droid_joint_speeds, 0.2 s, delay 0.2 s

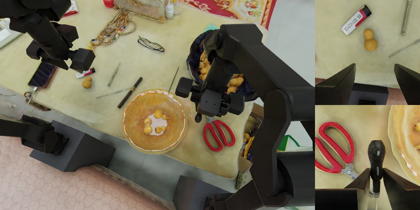R joints 23 110 86 -82 -6 -159, 267 -147 91, -28 0 -96, -2 100 0, 14. L joints 3 83 67 -75 0 -3, 237 292 128, -1 0 -100, 11 -99 0, 50. Camera 49 -85 568, 35 14 -92, 36 -93 -1

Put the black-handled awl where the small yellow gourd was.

[0.26, 0.53, 0.95, -0.14, -0.51, 2.08, 0.92, 0.00, 0.00, 0.00, 0.00, 0.00, 0.00, 0.42]
